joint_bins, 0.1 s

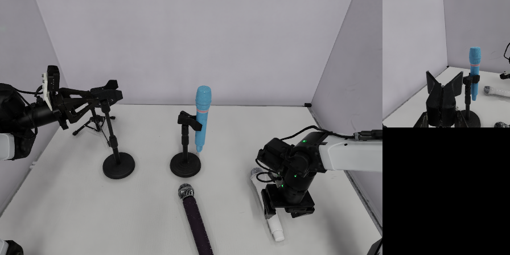R joints 43 85 51 -55 -1 40, 171 -237 71, -1 2 -100, -5 100 2, 74. L joints 4 83 42 53 66 -7, 363 271 314, 47 -88 7, -88 -47 -8, 29. Camera -182 8 680, 76 0 -65, 0 -100 1

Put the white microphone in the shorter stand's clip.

128 129 126 131 128 128 198 128 127 128 128 128 128 0
